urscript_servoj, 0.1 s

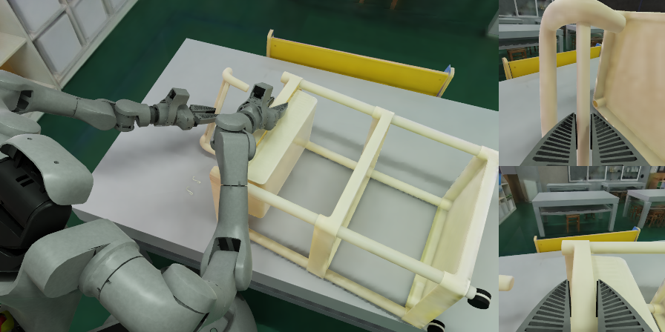R joints -27 3 -32 -103 38 -58 -47, 687 65 341, 85 15 -50, 18 -98 0, 40. L joints 9 76 87 -98 -76 -15 4, 624 278 193, 82 -35 -45, -36 -93 7, 21. Camera -20 -412 1243, 43 36 -83, 64 -77 0
servoj([-0.4705, 0.0455, -0.5665, -1.8056, 0.6558, -1.0119, -0.8141]) # right
rq_move(171) # right
servoj([0.1512, 1.3331, 1.5152, -1.7138, -1.3240, -0.2629, 0.0692]) # left
rq_move(210) # left

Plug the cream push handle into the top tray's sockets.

servoj([-0.5485, -0.0023, -0.5608, -1.9510, 0.6866, -1.0737, -0.8116]) # right
rq_move(255) # right
servoj([0.2987, 1.1377, 1.5267, -1.4727, -1.2273, -0.6336, 0.1048]) # left
rq_move(255) # left
